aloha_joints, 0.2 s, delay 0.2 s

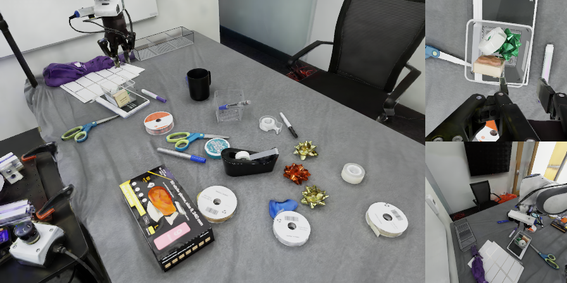R joints 4 21 20 -117 -9 132 103, 521 231 172, -8 -2 -100, 96 26 -9, 39. Camera 265 -724 608, 40 62 -67, 81 -58 -5
[0.076, 0.366, 0.347, -2.050, -0.156, 2.308, 1.805, 0.45]

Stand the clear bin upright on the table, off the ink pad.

[0.111, 0.428, 0.323, -1.999, -0.172, 2.311, 1.911, 0.46]
